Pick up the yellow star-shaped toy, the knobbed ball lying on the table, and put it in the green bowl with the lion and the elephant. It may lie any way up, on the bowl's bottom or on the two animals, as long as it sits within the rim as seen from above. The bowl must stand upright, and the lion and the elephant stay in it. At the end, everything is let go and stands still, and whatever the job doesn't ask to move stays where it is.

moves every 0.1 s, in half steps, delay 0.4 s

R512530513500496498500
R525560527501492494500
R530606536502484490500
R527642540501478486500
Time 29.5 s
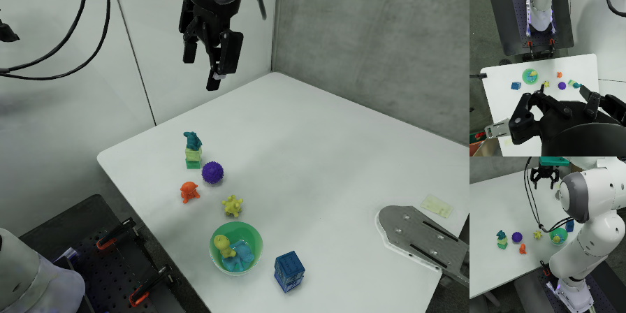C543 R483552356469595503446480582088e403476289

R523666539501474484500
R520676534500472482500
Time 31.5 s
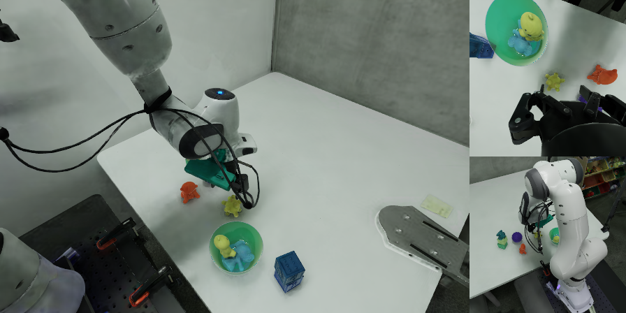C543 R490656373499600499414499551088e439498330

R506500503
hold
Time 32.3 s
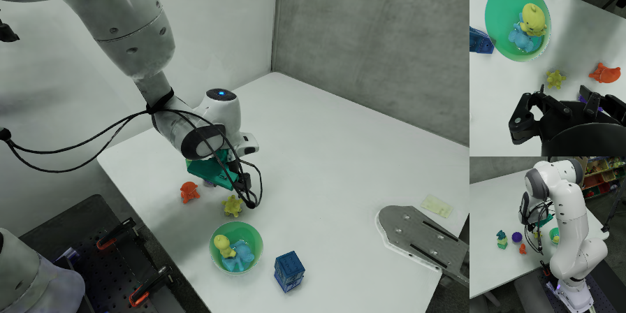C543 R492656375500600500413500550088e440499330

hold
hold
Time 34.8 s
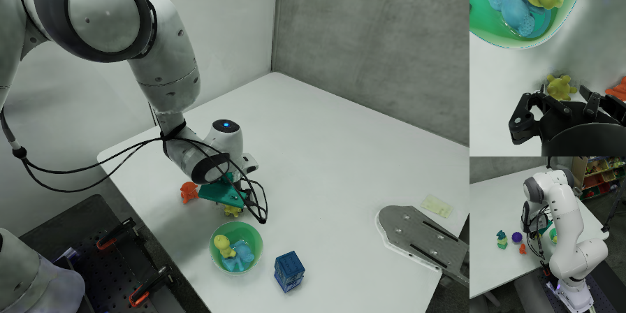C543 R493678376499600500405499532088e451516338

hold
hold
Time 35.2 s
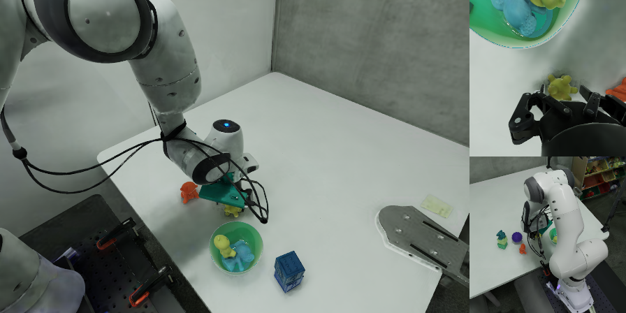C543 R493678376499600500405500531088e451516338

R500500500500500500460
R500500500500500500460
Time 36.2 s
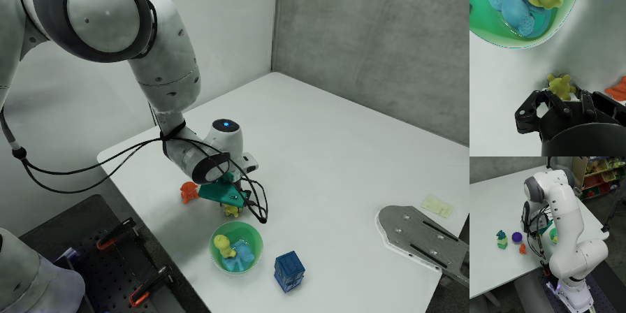C543 R493678376499600500405499532058e451516338

hold
hold
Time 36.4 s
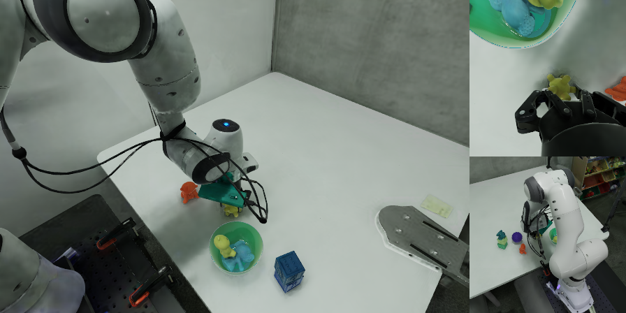C543 R493678376499600500405499532057e451516338

hold
R495478485
R487452473
R489414461500520500490
R491378453500538500490
R495354444500558500490
R492342435500568502490
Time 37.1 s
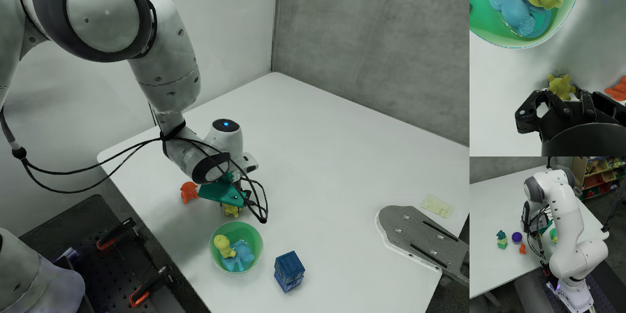C543 R493678376499600500405499532057e451515337

R495348422499574504490
R495360413499576504490
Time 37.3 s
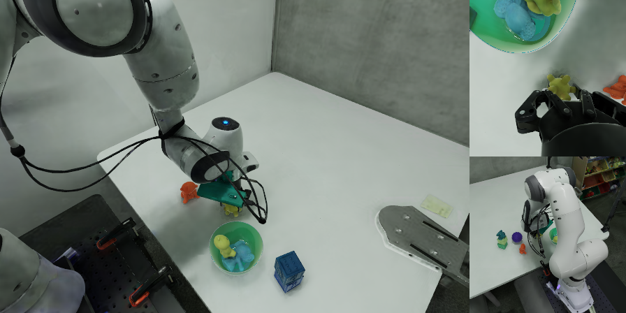C543 R493674375500600500407500537057e450512336

R504394399499576504490
R512426388499576504490
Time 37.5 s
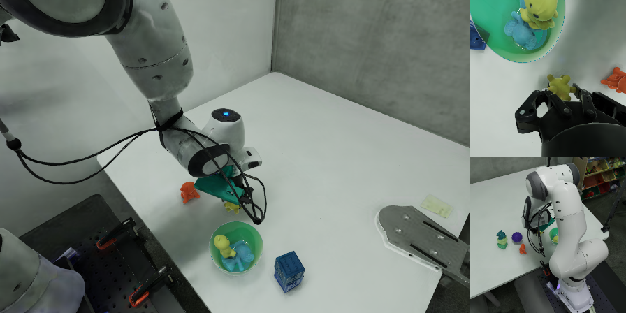C543 R495665372501600501413500550057e446506332

R514462378499576504490
R514486374501576504490
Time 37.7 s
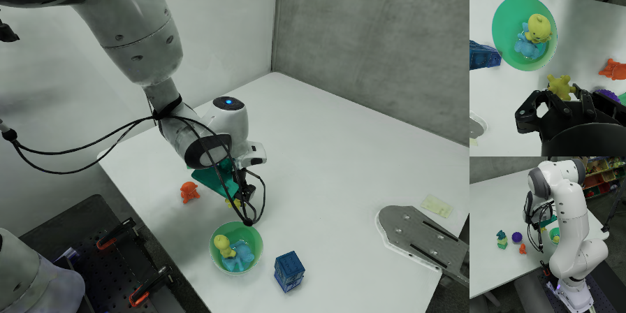C543 R498655367501600501424500565057e442498327

R505502389501558504490
R498510406501542504490
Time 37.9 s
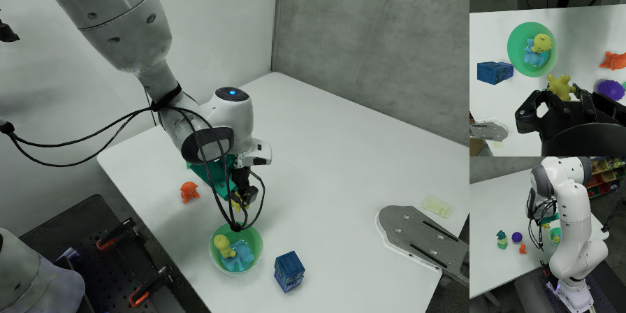C543 R501647360501600500438501578057e438493322

R493506442504524503490
R489502471504514501490
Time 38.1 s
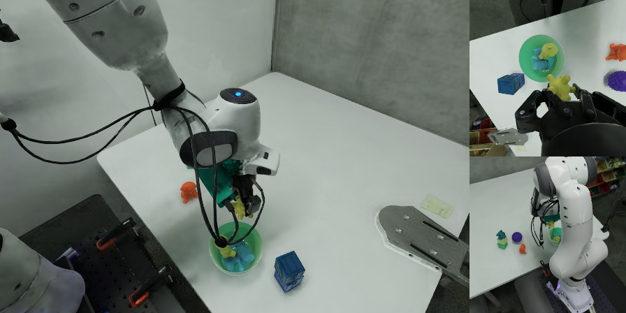C543 R504645350502600500454501589057e437491319

R489498492502508500490
R487496502
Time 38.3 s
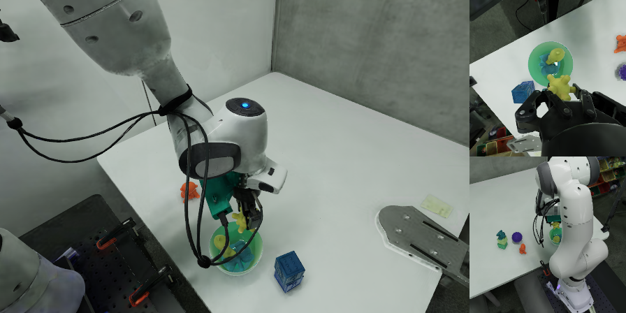C543 R505646342500600499468501595057e437491317

R489496504
R489496504
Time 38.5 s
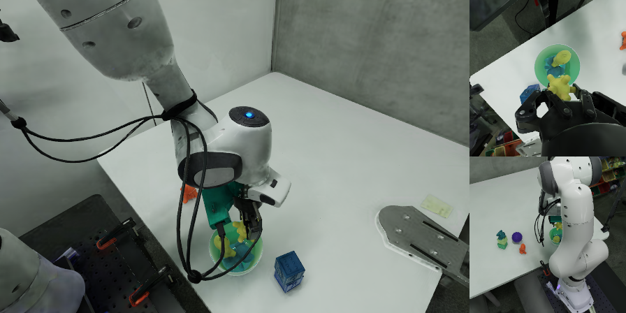C543 R506647336500600499474501597057e438491316

R489496504
R489496502
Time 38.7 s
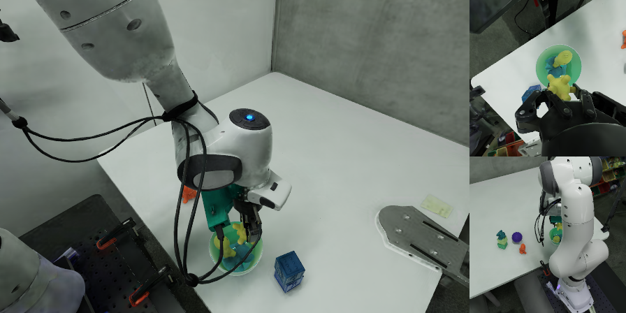C543 R506647336499600499476501597057e439491316

R494494501
R496494497
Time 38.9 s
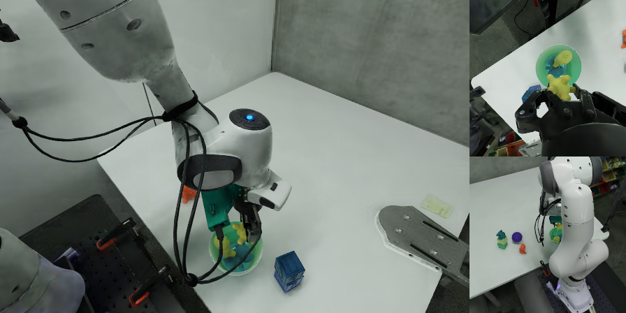C543 R506647336499600499476500597057e438491316

R501494496
R501496496
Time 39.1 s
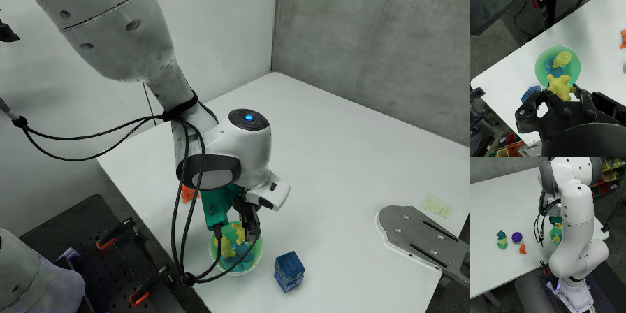C543 R505647336499600500477500597057e438491316

hold
hold
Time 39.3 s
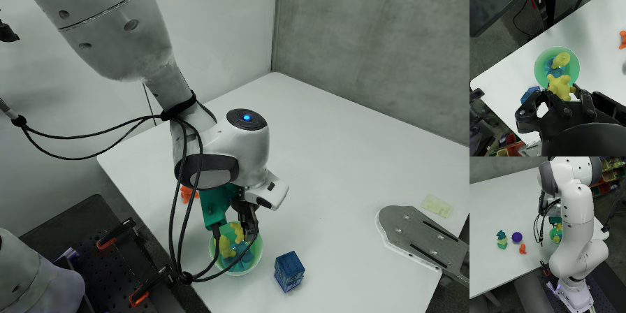C543 R504647337499600500477500597057e438491316

hold
hold
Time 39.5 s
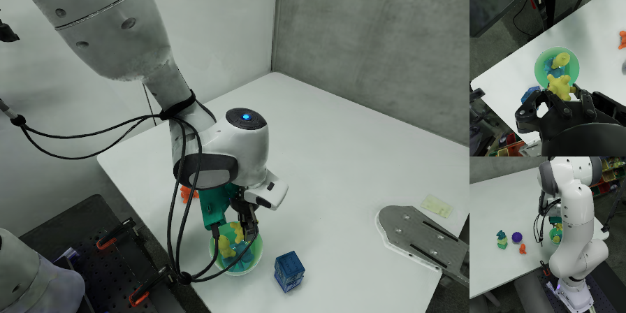C543 R504646336500600500477500597057e437490316

R510518502
R518536502
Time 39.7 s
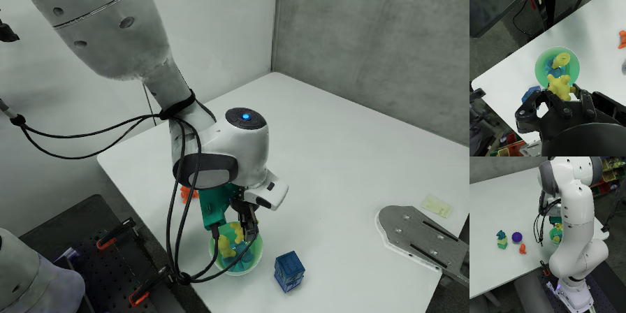C543 R504646336500600500477500597057e437490316

R518556502
R516574501
R516582501
R514586501
R514580503
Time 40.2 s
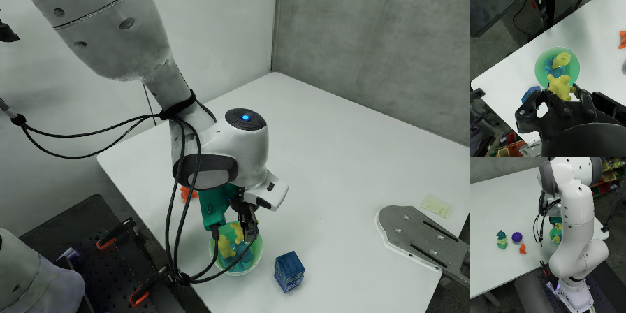C543 R504647336500600500477500597057e438491317

R514574503
R513566505
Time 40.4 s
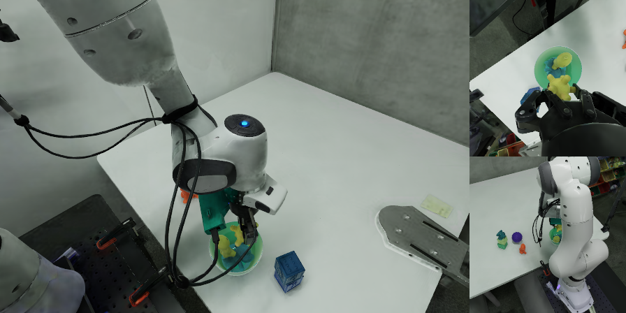C543 R504651336500600500477500597057e440493318

R513560507
R509552506
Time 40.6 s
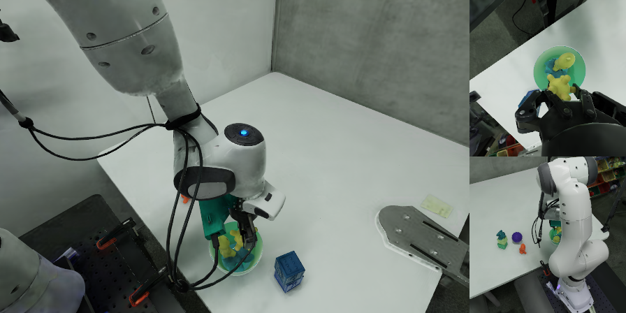C543 R504657335500600499477501597057e444496320

R507546505
R507536505
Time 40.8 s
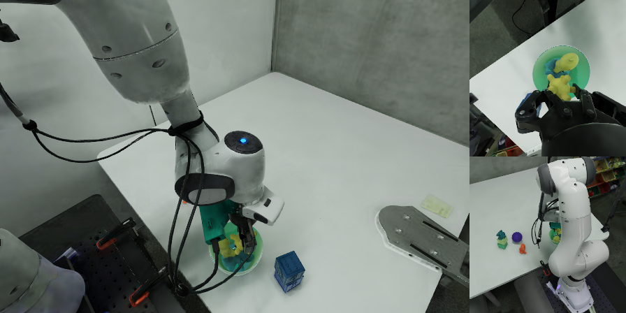C543 R504660335500600499477501597057e446498321

R509528508
R511522508
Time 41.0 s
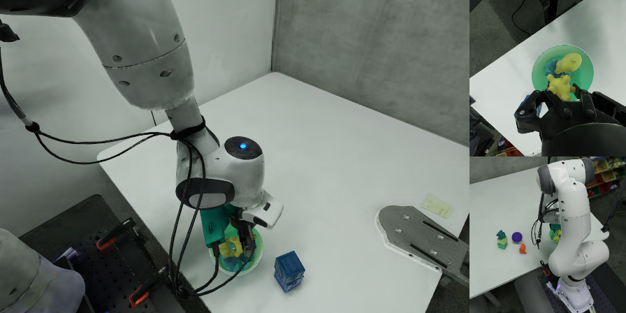C543 R503663334500600499477501597057e448500322

R512518511
R513518509
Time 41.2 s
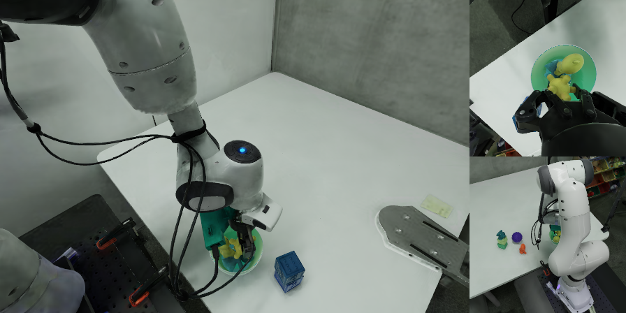C543 R503665334500600499477501597057e450502322

R511518508
R509518506
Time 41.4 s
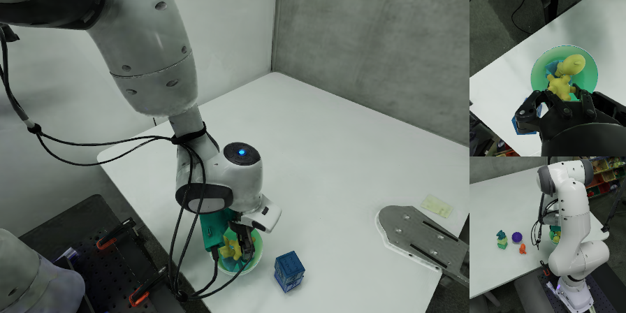C543 R503665334500600499477501597057e450502322

R507514504
R504508503
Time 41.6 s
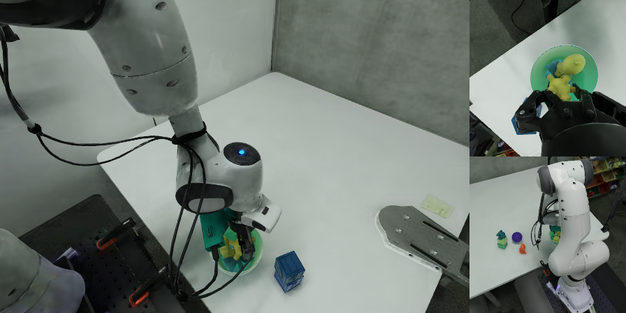C543 R503665334500600499477501597057e450502322

hold
hold
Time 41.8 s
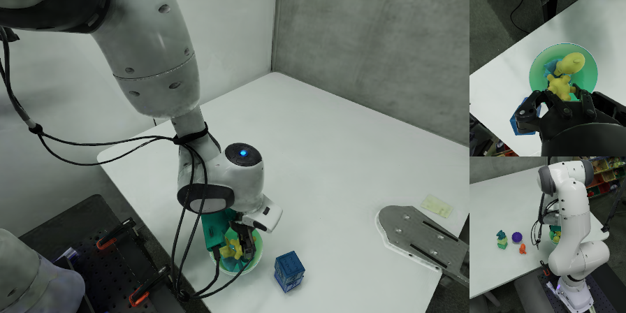C543 R504667335500600500477500597057e452503322

R498496502
R498496500
